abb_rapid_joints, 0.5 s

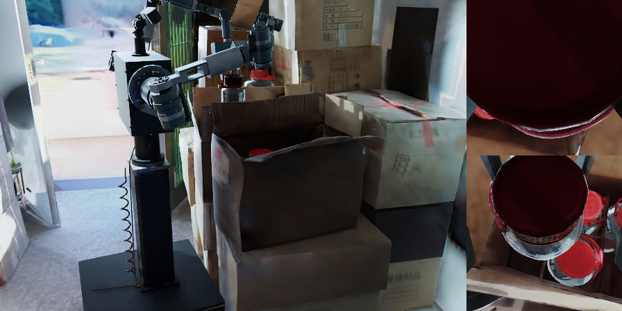R joints 15 91 14 -55 116 77 -33, 450 94 1177, -4 62 -78, 100 6 0, 80. L joints -72 80 71 -93 2 -69 -111, 440 186 1134, 0 -23 -97, -100 -8 1, 78. Camera -295 -1652 1468, 35 87 -34, 93 -38 0
T_ROB_R: MoveAbsJ [14.9,91.4,14.4,-55.2,115.9,77.4,-32.6], vmax, fine, tool0;
T_ROB_R: g_MoveTo 80.0;
T_ROB_L: MoveAbsJ [-72.1,80.1,70.5,-92.9,2.1,-69.0,-110.7], vmax, fine, tool0;
T_ROB_L: g_MoveTo 78.0;

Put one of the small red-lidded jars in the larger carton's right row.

T_ROB_R: MoveAbsJ [19.0,77.1,13.7,-66.3,116.0,78.1,-21.9], vmax, fine, tool0;
T_ROB_L: MoveAbsJ [-66.5,87.1,73.8,-83.5,-3.8,-66.6,-121.8], vmax, fine, tool0;
T_ROB_L: g_MoveTo 58.0;
